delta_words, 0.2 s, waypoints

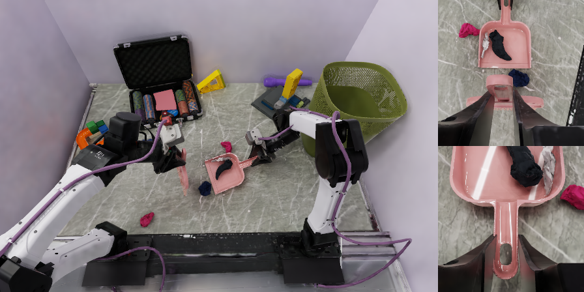R 141 805 422, -77 58 -25, -31 0 95, 26. L -96 630 337, 83 48 28, 33 -1 -94, 22. Camera 858, 2 86 52, 100 -2 0

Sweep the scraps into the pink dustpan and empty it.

R left 1 up 1 away 1 tipaway 1 tipleft 1 close 26 L right 1 up 10 near 5 cw 2 tipright 1 close 22
